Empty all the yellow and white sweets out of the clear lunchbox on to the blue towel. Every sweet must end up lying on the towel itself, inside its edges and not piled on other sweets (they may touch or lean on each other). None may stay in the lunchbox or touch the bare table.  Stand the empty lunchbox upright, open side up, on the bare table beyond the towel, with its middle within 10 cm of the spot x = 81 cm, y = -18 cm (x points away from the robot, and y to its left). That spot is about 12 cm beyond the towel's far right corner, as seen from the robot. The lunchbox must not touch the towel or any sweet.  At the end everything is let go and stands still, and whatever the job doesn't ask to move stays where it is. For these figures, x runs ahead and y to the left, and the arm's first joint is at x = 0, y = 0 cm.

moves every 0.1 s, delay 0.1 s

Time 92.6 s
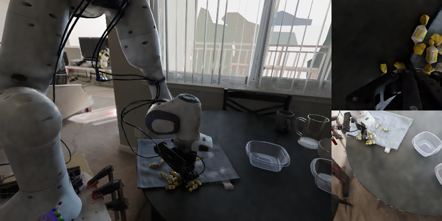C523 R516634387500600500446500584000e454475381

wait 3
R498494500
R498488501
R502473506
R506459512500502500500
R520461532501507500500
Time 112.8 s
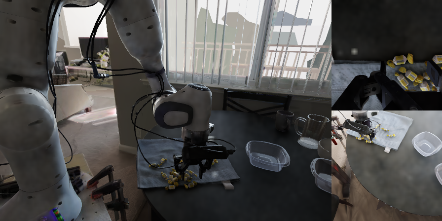C523 R522624385500600500401500489064e452470371

R503500502
R502500501
hold
hold
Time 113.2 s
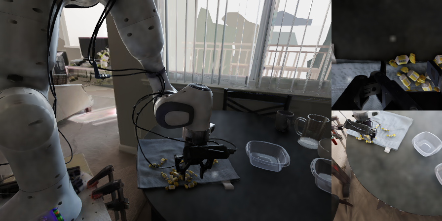C523 R523624385501600500401501489064e452470371

hold
hold
R499500500500509501500
R499501500500518501500
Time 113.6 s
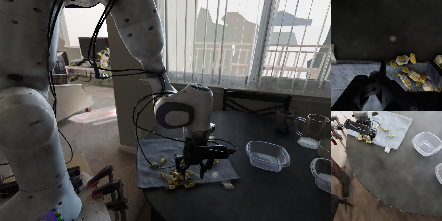C523 R523625385501600500400501491064e452470372

R499502501500536501485
R499504501500551501485
R499505502501563501477
R499505503501568500487
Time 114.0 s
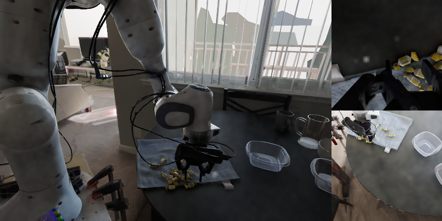C523 R523625385500600499406501534049e452471373

R499505504501568500479
R500505503500567500488
R500504503500553500487
R500503502500541500495
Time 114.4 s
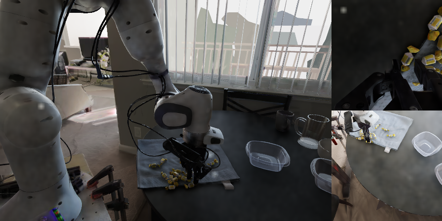C523 R523627385500600499450501587026e452472378

R500502502501525501500
R500501501501514501500
R499500501501507501500
R499499501501504501500
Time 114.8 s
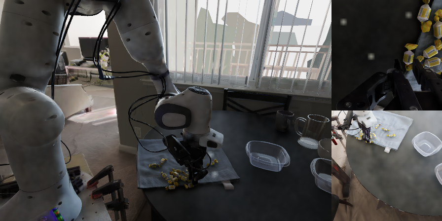C523 R524627385501600499464501593024e452473380

R498499502
R498499503
R497499503
R498500502
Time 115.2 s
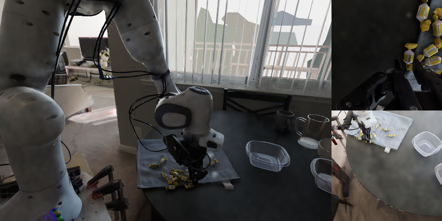C523 R524627386500600499466501594024e452473380

hold
hold
hold
hold
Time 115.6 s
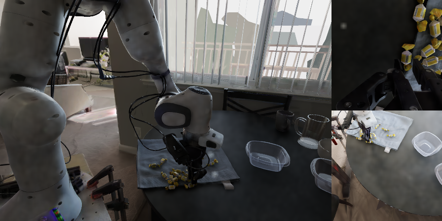C523 R523627386500600500467500594024e451473381

hold
hold
hold
hold
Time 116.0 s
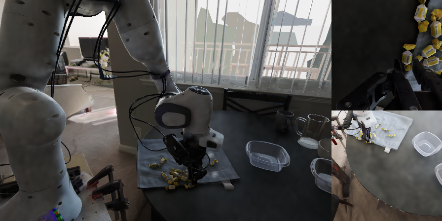C523 R523627386500600500466500594024e451473381

R500503500
R499506500
R499508500500501500500
R499510500
R499510501
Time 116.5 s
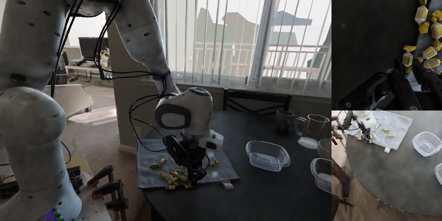C523 R522629386499600500466500594024e452474382

R501510501
R502511500
R503510500
R504510499
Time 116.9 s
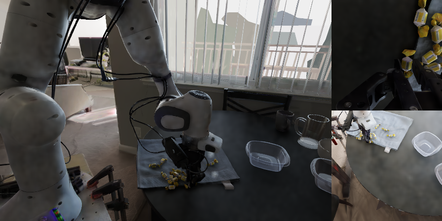C523 R521632386497600500466499594024e454475383

R505509499
R506507496500501497500
R507504493500501497500
R507502493500501497500
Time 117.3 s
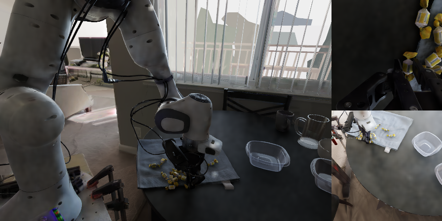C523 R522633385497600500467499594024e455476383

R507502491499500497500
R507502490499500497500
R506502491
R506505492
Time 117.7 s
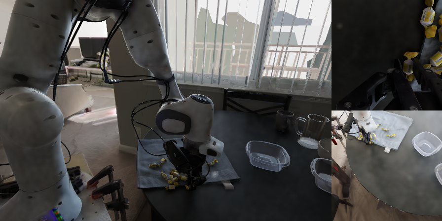C523 R523633384498600500467499594024e455476382

R505508492
R500500500500500500500
hold
hold
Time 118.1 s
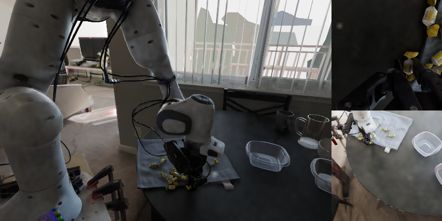C523 R523633384498600501466498594024e456476382

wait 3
R500501498499500499500
R501502497499501497500
R502503494499501497500
R503503490499501497500
R503502490499501497500
R503504490499501497500
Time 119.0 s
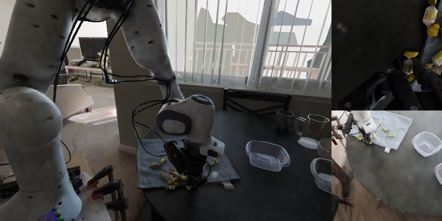C523 R523633384498600501467498594024e456477382

R503506490
R502506491
R500500500500500500500
hold
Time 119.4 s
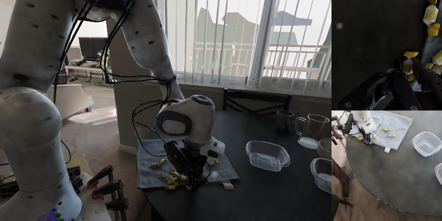C523 R523633384498600501467498594024e457477381

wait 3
R500500500499500499508
R500499500498500498508
R500500500498500498506
R500502499
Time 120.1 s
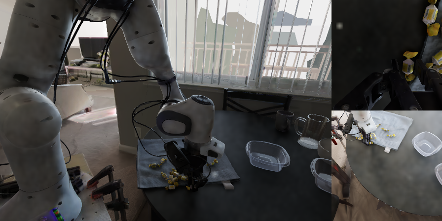C523 R523633384498600501466498594032e456477382

R501502498
R501503496
R503502493
R504502490
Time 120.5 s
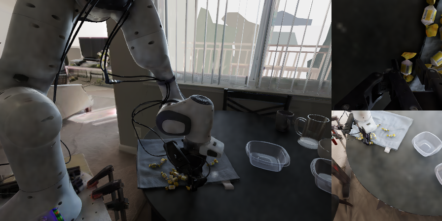C523 R523634384498600501466499594032e456477382

R504501490
R504502491
R504503493
R504503494
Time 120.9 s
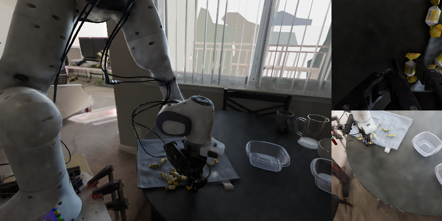C523 R523634383498600500467499594032e457477382

R503503495
R503502496
R504501497
R504501497
R504501497
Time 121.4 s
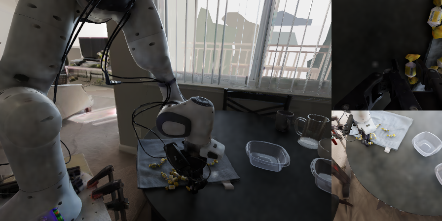C523 R524634382499600500467500594032e457477382

R503501497
R501501499
hold
hold
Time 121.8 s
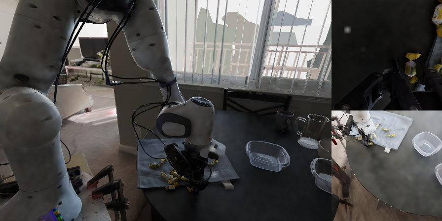C523 R524635381500600499467500594032e458478382

hold
R499500500501500500468
R499500500501501500468
R499500500500501500472
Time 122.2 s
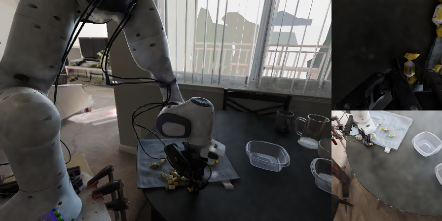C523 R524635381500600500467500594018e458478382

R499500500500501500482
R499499501500500500486
R499499500500500500486
R499499500500500500486
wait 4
R499495501
R499490501
R499480500
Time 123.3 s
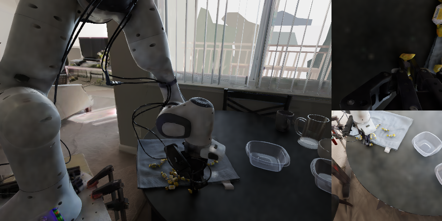C523 R524635381500600500467500594014e457477382

R499470500
R497467501
R494467502
R492475502501502503490
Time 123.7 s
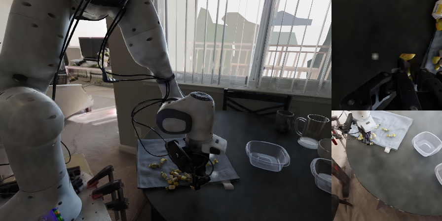C523 R526628381502600499466502594014e454475381

R491484501501502503490
R492491500500502503490
R493495499500501503490
R494496499499501503490
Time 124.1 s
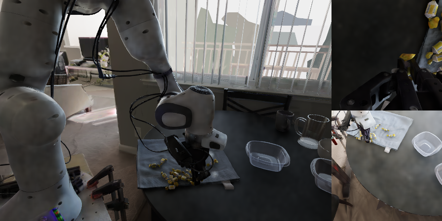C523 R525625382502600500466501594014e451472379

R495495499500501503490
R496495500
R497495500
R499497500
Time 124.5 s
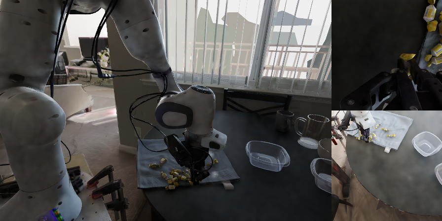C523 R524625382500600500467500594014e450472378

hold
hold
hold
hold
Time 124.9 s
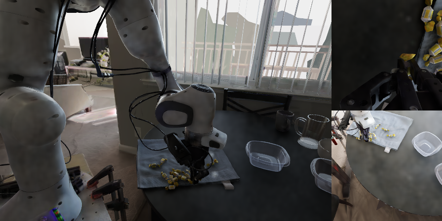C523 R524624382500600500467500594014e450471378

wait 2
R501501507
R501501514
R500500534
R500500553
R501499570
R502500578
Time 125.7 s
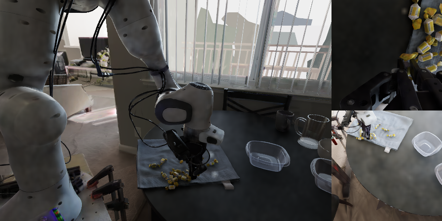C523 R523623395500600502467498594014e448471381

R504502579
R505505578
R506508577
R507509577497500500490
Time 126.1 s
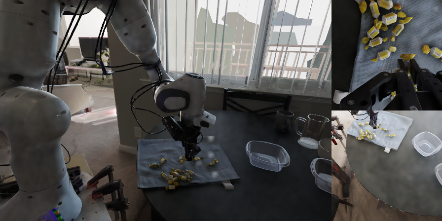C523 R522621418500600502467498594014e445474388

R507512575497500500490
R507514574
R507527556
R507539539
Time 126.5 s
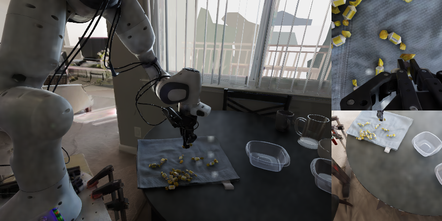C523 R522622437500600502467498594014e445479396

R506541521
R506538512
R506527510
R507518511
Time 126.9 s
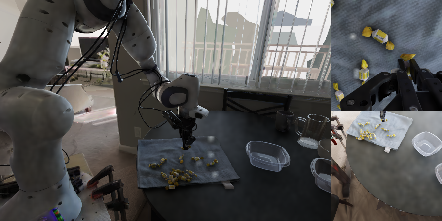C523 R523630438499600498466502594014e447484400

R506512511
R505510511503501499490
R503510511
R503510511
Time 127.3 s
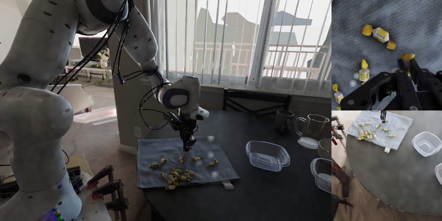C523 R523630439499600499467501594014e448485402

R503509509
R503508506
R503505502
R502502500
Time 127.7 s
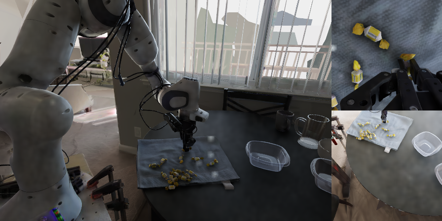C523 R524633441500600500468500595014e448487403

hold
R500497500
R499497500
R498497500
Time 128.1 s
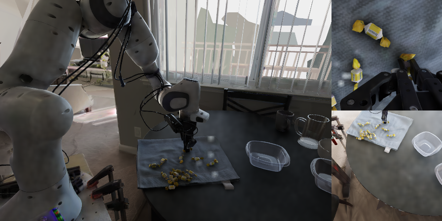C523 R524633441500600500467500594014e449488403

R498498499
R498498499
R498498499
R498498499
R498498499
R498498499
R498498499
R498498499
R498498499
R498499498
R497500498
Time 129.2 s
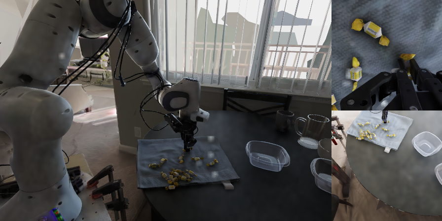C523 R525632442500600501467499594014e449487403

R497500498
R498500499
hold
hold
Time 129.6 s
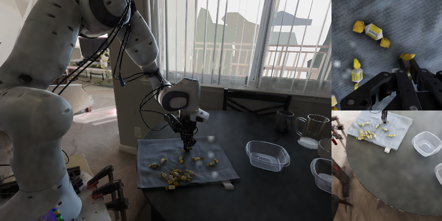C523 R524632441500600500467499594014e448487403

hold
R500500500499500500514
R500500500499500500513
R500500500499500500513
hold
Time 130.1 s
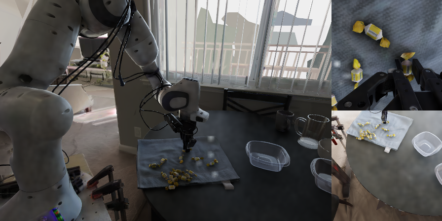C523 R524632441500600500467499594027e448487403

hold
hold
hold
hold
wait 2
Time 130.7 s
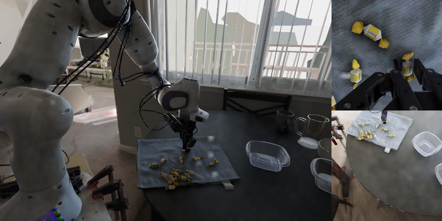C523 R524632441500600500467500594027e448487403

hold
R501492500
R501483500
R495469487500502500500
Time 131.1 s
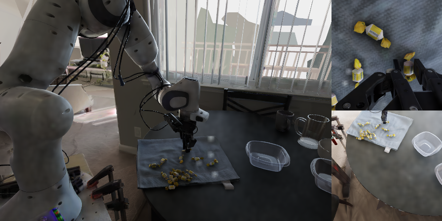C523 R524630441500600499467501594027e447485401

R489457473
R478464448501504500500
R468474427502506501500
R461486414502507501500
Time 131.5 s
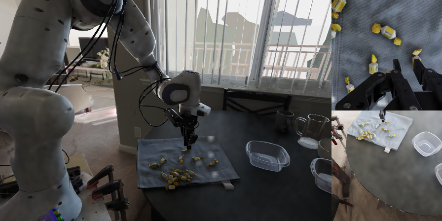C523 R522622430499600498470502595027e444479396

R461492409502506499500
R461494409502504498500
R462494411503503498500
R466496420504503497500
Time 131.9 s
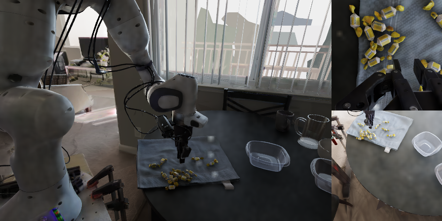C523 R511622402497600496478503598027e441470383

R471498429504503497500
R482504453504501497500
R491509473504500496500
R500507490503499496500
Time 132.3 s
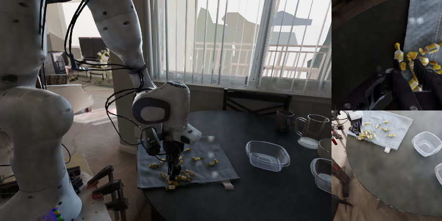C523 R502624384496600498482501598027e440466374

R505504498502499496500
R508502499501499496500
R510501498501499495500
R511501497501499495500
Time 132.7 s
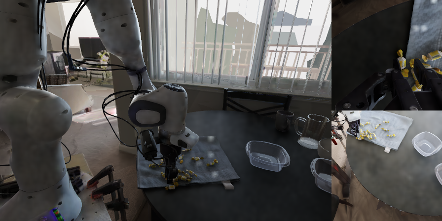C523 R501625385497600499481500598027e440466374

R510501497501499495500
R508502496500500497500
R505502497
R503501498
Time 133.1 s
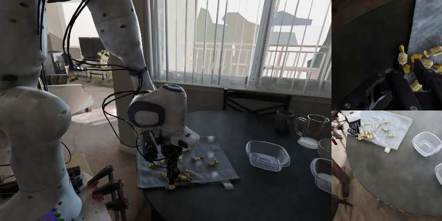C523 R503625384499600500481500598027e441466374

R502501500
hold
hold
hold
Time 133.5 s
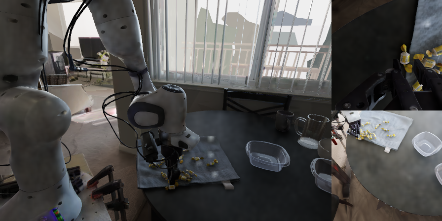C523 R503625384500600500481500598027e441466374

hold
hold
hold
hold
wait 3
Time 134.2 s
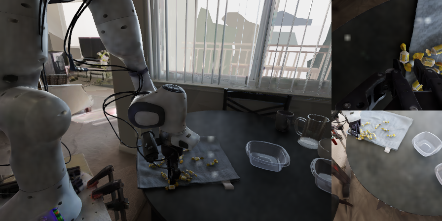C523 R503625384500600500481500598027e441466375

hold
R497502500
R495504499500501500500
R493506499500502500500
R492508498
R493508496500502500500
R494507496
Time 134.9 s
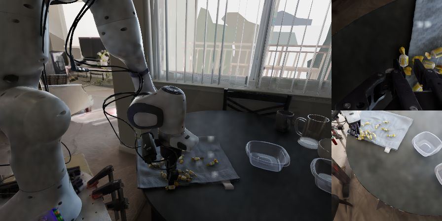C523 R502627384499600500484500599027e442467376

R495507495
R496507496
R496508497
R497509497
